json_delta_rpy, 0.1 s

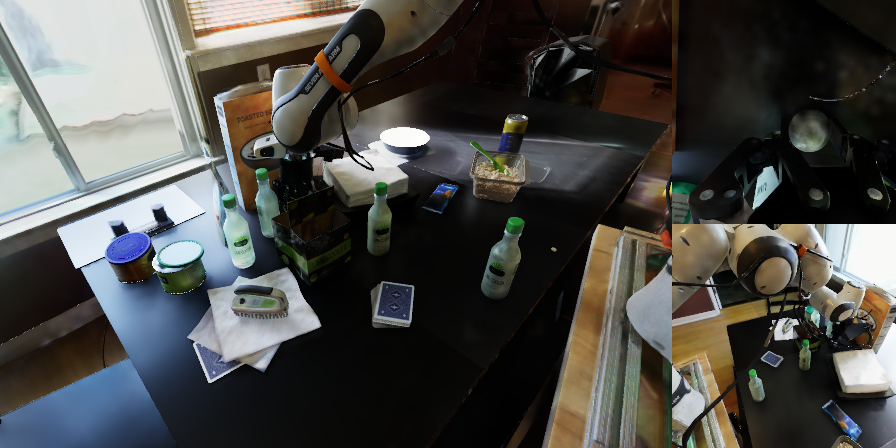R 698 2 14, 0 11 -99, -100 4 0, 42. Camera 202 507 517, 48 -64 -59, -81 -58 -4

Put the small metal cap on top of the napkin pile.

{"arm": {"position": {"x": -0.2, "y": -0.1, "z": 1.5}, "grip": 0.03}}
